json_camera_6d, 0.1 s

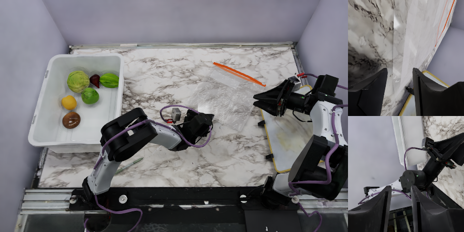R 286 -56 865, -81 -33 49, 21 62 76, 30. L 143 15 1063, 32 -42 85, 19 -85 -49, 38. Camera 970, -2 -50 -87
{"right": {"position": [0.286, -0.056, 0.865], "rotation": [0.554, -0.714, 0.428, 0.205, 0.615, 0.761], "gripper": 0.030}, "left": {"position": [0.143, 0.015, 1.063], "rotation": [-0.928, -0.316, 0.197, 0.187, -0.852, -0.488], "gripper": 0.038}}

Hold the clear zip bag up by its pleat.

{"right": {"position": [0.286, -0.056, 0.865], "rotation": [0.554, -0.714, 0.428, 0.205, 0.615, 0.761], "gripper": 0.030}, "left": {"position": [0.140, 0.022, 1.073], "rotation": [-0.926, -0.323, 0.194, 0.195, -0.852, -0.485], "gripper": 0.038}}
